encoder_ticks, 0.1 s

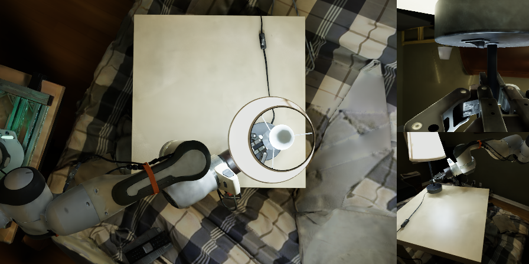R joints -16 58 58 -79 53 177 -106, 832 347 536, 61 73 -31, -77 64 0, 11. Camera 651 227 1895, -1 5 -100, 95 33 0
1861,2707,2707,1146,2651,4058,847,11

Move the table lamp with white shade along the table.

1858,2706,2712,1140,2653,4063,842,0
